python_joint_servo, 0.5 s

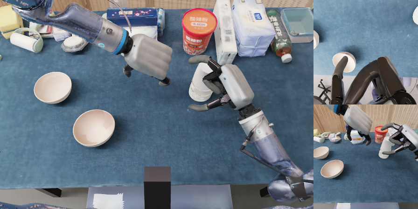R joints 24 -104 9 -72 -104 86 21, 344 -85 189, 0 100 -2, 84 1 54, 98, tips -34 63 141, -32 155 135, -35 79 81, -47 80 67, -56 85 47. L joints -113 -79 53 -73 96 72 -11, 381 34 165, -11 23 -97, -18 -96 -21, 77, tips 28 76 133, 40 146 136, 33 87 75, 49 84 63, 61 85 46. Camera -1 0 701, 49 1 -87, 0 -100 -1
right.servo_j([0.412, -1.808, 0.161, -1.248, -1.812, 1.508, 0.359])
right.gripper.move(0.098)
right.move_thumb(-0.034, 0.063, 0.141)
right.move_index(-0.032, 0.155, 0.135)
right.move_middle(-0.035, 0.079, 0.081)
right.move_ring(-0.047, 0.080, 0.067)
right.move_little(-0.056, 0.085, 0.047)
left.servo_j([-1.968, -1.385, 0.929, -1.276, 1.672, 1.261, -0.189])
left.gripper.move(0.077)
left.move_thumb(0.028, 0.076, 0.133)
left.move_index(0.040, 0.146, 0.136)
left.move_middle(0.033, 0.087, 0.075)
left.move_ring(0.049, 0.084, 0.063)
left.move_little(0.061, 0.085, 0.046)

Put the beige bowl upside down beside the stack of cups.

right.servo_j([0.436, -1.888, 0.174, -1.167, -1.832, 1.539, 0.360])
right.gripper.move(0.103)
right.move_index(-0.032, 0.155, 0.136)
left.servo_j([-1.840, -1.469, 0.962, -1.334, 1.819, 1.255, -0.364])
left.gripper.move(0.084)
left.move_thumb(0.028, 0.077, 0.133)
left.move_index(0.040, 0.145, 0.136)
